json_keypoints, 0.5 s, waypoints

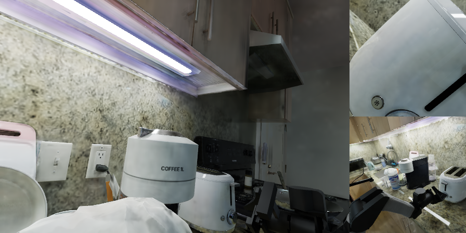R 631 -54 77, 99 -6 -10, 2 -71 71, 68. Camera 398 542 295, 70 -70 15, -71 -69 11
{"arm": {"points": [512.0, -46.9, 88.2, 630.2, -23.3, 45.5, 632.3, -85.6, 108.1]}}

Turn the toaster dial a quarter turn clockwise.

{"arm": {"points": [543.4, -46.0, 85.7, 663.6, -24.2, 48.2, 662.1, -86.4, 110.6]}}
